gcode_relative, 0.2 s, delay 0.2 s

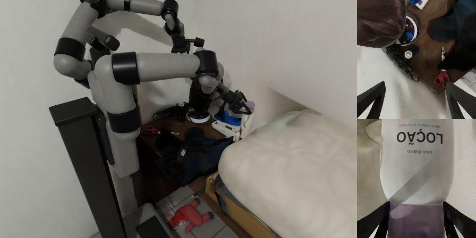R 568 -171 233, 60 -62 -51, 72 69 0, 59. L 398 113 412, 29 2 -96, -71 -67 -23, 72. Camera -196 -680 763, 48 67 -56, 82 -58 0

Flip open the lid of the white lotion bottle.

T1 G91 G1 X3.8 Y-1.2 Z15.7 A-0.1 B-1.9 C3.7 S19.3
T2 G91 G1 X1.4 Y-25.6 Z2.0 A3.2 B0.1 C-4.4 S73.7
